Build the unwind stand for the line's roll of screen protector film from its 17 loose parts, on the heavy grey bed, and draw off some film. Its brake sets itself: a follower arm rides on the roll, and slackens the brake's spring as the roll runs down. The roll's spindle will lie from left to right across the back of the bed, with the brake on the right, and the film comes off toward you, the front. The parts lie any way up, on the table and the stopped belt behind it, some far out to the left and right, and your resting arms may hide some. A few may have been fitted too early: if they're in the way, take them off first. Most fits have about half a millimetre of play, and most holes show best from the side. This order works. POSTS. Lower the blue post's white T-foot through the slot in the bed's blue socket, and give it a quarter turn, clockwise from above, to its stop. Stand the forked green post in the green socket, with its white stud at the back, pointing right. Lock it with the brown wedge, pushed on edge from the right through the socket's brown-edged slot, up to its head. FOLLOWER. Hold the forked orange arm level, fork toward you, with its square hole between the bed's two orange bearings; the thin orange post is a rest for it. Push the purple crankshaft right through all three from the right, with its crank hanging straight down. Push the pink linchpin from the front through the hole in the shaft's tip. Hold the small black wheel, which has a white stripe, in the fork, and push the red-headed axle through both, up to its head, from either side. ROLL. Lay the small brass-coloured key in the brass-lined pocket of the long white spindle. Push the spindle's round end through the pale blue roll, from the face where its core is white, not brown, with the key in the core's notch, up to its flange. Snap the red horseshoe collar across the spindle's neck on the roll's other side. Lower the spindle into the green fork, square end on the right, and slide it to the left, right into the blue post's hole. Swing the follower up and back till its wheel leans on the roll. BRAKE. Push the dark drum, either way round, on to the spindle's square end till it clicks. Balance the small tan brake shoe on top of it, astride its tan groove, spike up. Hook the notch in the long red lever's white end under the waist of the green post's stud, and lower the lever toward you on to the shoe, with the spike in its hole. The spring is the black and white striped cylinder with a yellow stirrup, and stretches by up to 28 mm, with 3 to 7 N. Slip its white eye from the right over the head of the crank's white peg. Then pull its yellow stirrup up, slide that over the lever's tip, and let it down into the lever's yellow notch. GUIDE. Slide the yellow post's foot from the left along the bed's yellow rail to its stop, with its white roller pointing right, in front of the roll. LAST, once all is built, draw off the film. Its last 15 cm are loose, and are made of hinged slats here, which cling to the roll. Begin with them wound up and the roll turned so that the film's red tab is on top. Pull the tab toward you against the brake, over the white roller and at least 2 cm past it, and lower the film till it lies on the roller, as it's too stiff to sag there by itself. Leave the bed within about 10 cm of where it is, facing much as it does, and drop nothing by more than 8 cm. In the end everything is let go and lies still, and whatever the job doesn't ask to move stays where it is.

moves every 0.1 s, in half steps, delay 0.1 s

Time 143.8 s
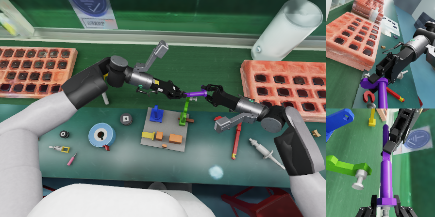C571 R539656329425536555493412548026e607628215 L523653321590541486508452412011e402617277

hold
hold
L500500500500500498524
L500500500500500500524
L500500500500500500519
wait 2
